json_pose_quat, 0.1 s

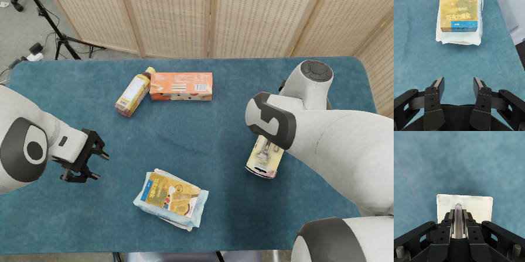R 585 -256 69, -1 0 -100, -38 -93 0, 12. L 399 257 188, -9 -30 -95, -96 28 0, 45. Camera 244 -17 867, 37 2 -93, 6 -100 0
{"right": {"position": [0.585, -0.256, 0.069], "rotation": [0.001, 0.981, -0.192, -0.003], "gripper": 0.012}, "left": {"position": [0.399, 0.257, 0.188], "rotation": [0.125, 0.591, -0.792, 0.093], "gripper": 0.045}}

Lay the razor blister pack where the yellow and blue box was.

{"right": {"position": [0.558, -0.285, 0.069], "rotation": [0.000, 0.982, -0.191, -0.001], "gripper": 0.000}}
